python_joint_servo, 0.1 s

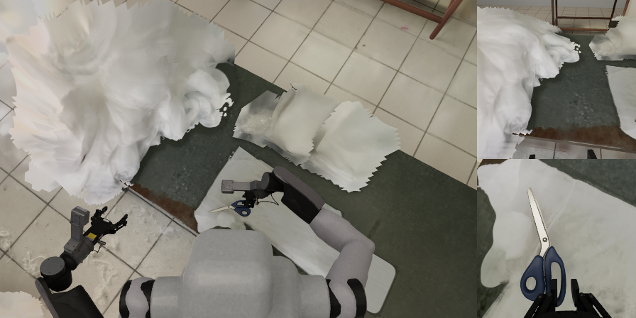R joints 29 28 -55 -93 -17 48 63, 360 -16 40, 3 36 -93, 100 -8 0, 17. L joints 44 17 -58 -119 -13 25 -69, 265 425 214, 76 -31 -57, -39 -92 -1, 70. Camera 5 -8 1332, 38 1 -93, 0 -100 -1
right.servo_j([0.508, 0.484, -0.955, -1.631, -0.296, 0.833, 1.106])
right.gripper.move(0.017)
left.servo_j([0.760, 0.292, -1.008, -2.077, -0.227, 0.436, -1.196])
left.gripper.move(0.070)

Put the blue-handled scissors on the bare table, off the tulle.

right.servo_j([0.513, 0.475, -0.962, -1.629, -0.300, 0.842, 1.105])
